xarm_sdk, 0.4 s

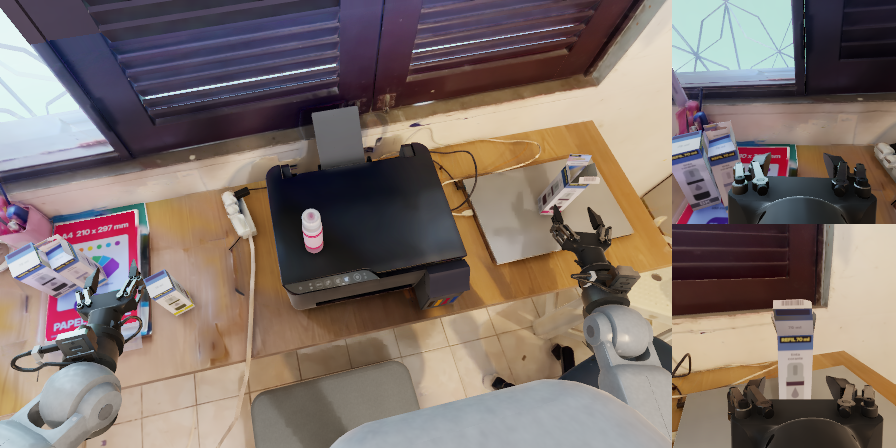R 435 -610 132, 92 -29 -26, -30 -95 0, 75. L 485 363 212, 90 6 -43, 4 -100 -5, 66. Camera 118 13 985, 42 -10 -90, -22 -97 0
right.set_servo_cartesian([434.7, -610.0, 131.6, 179.8, -75.1, -17.5])
right.set_gripper_position(716)
left.set_servo_cartesian([485.4, 363.4, 212.0, -174.0, -64.1, -2.8])
left.set_gripper_position(631)

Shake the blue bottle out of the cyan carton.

right.set_servo_cartesian([434.8, -610.0, 131.6, 179.5, -75.2, -17.2])
right.set_gripper_position(722)
left.set_servo_cartesian([493.5, 454.8, 145.4, -177.7, -69.9, 19.1])
left.set_gripper_position(636)
